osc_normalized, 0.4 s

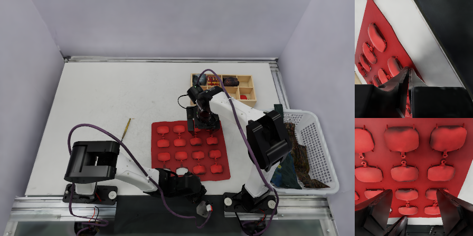R 266 -116 74, 16 1 -99, 12 -99 1, 65. L 78 -105 17, 26 -65 -71, -60 47 -65, 0. Camera -184 -25 944, 51 1 -86, 5 -100 1

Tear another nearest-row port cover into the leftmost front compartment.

[-0.340, 0.008, -0.086, 0.010, 0.095, 0.033, -0.60, -0.007, -0.002, -0.001, 0.000, 0.000, 0.000, 1.00]
